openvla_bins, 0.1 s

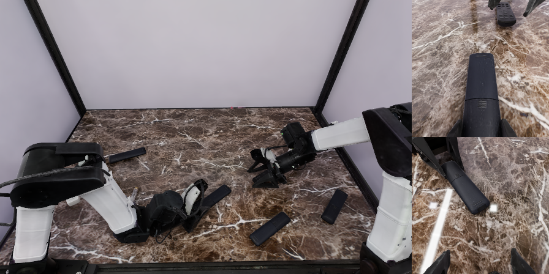R 158 135 753, -82 47 32, -9 -66 75, 58. L -8 216 724, 68 -6 73, 64 52 -56, 37. Camera 663, -1 -74 -68

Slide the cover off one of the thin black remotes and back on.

128 128 128 128 128 128 156 128 128 128 128 128 128 0
